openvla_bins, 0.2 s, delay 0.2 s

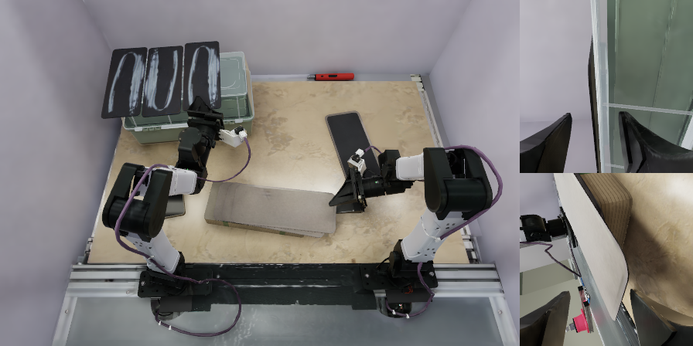R 219 92 968, -93 19 33, 38 45 81, 59. L -172 -195 970, 17 -86 48, 2 49 87, 47. Camera 966, -3 -48 -88

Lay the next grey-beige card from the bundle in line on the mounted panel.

128 128 128 128 128 128 164 128 128 128 128 128 128 130
